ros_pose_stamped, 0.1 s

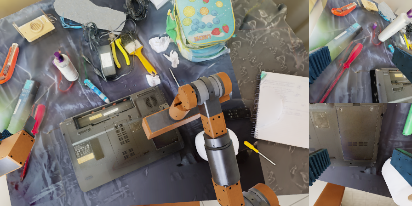R 454 -48 122, -2 0 -100, 35 -94 -1, 88. L 466 395 130, 78 0 -62, 30 -88 37, 88. Camera 336 48 800, 28 -8 -96, -5 -100 7
right_pose: {position: {x: 0.4545, y: -0.0484, z: 0.1221}, orientation: {x: -0.984, y: -0.179, z: 0.008, w: 0.003}}
right_gripper: {position: 0.0880}
left_pose: {position: {x: 0.4665, y: 0.3951, z: 0.1304}, orientation: {x: 0.873, y: 0.221, z: 0.422, w: 0.105}}
left_gripper: {position: 0.0880}

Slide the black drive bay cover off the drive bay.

right_pose: {position: {x: 0.4578, y: -0.0452, z: 0.1133}, orientation: {x: -0.984, y: -0.180, z: 0.006, w: 0.003}}
left_pose: {position: {x: 0.4665, y: 0.3950, z: 0.1304}, orientation: {x: 0.873, y: 0.221, z: 0.422, w: 0.105}}
